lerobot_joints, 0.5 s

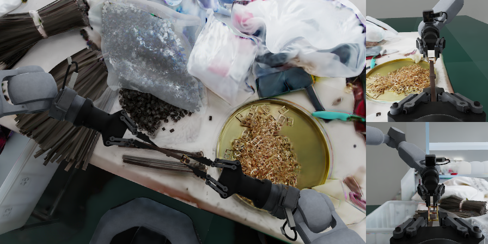R joints 11 21 -79 104 73 33 -51, 350 -47 202, 3 100 1, 100 -3 0, 18. L joints 127 25 -66 -111 -69 -18 38, 353 46 185, -3 -93 -38, -100 3 0, 8. Camera 274 -62 876, 23 9 -97, 37 -93 0
{"right_j1.pos": 10.8, "right_j2.pos": 21.4, "right_j3.pos": -78.7, "right_j4.pos": 103.7, "right_j5.pos": 72.7, "right_j6.pos": 32.8, "right_j7.pos": -50.7, "right_grip.pos": 21, "left_j1.pos": 127.3, "left_j2.pos": 25.4, "left_j3.pos": -65.7, "left_j4.pos": -111.2, "left_j5.pos": -69.0, "left_j6.pos": -18.4, "left_j7.pos": 38.4, "left_grip.pos": 9}

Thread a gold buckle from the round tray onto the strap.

{"right_j1.pos": 6.6, "right_j2.pos": 22.4, "right_j3.pos": -74.0, "right_j4.pos": 104.2, "right_j5.pos": 71.0, "right_j6.pos": 31.0, "right_j7.pos": -49.1, "right_grip.pos": 13, "left_j1.pos": 127.3, "left_j2.pos": 25.4, "left_j3.pos": -65.7, "left_j4.pos": -111.2, "left_j5.pos": -69.0, "left_j6.pos": -18.4, "left_j7.pos": 38.4, "left_grip.pos": 0}
